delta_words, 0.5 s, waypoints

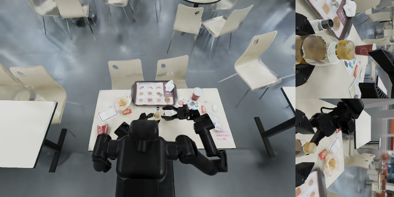R 111 1130 491, -91 37 19, 20 0 98, 62. L 71 1258 499, 74 47 48, 55 0 -84, 55. Camera 1351, 0 88 48, 100 1 0

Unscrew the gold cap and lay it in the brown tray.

R left 42 down 23 away 8 ccw 1 open 1 L right 0 tipaway 0 close 41
